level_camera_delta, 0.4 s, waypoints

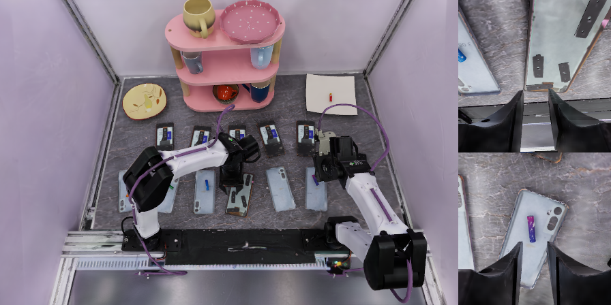R 282 916 383, -10 86 50, 98 0 20, 27. L -32 929 330, 0 100 0, 100 0 -6, 28. Camera 989, -4 89 46, 100 4 0

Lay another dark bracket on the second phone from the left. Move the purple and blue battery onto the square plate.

R498520500502497501501 L505519499501502501501
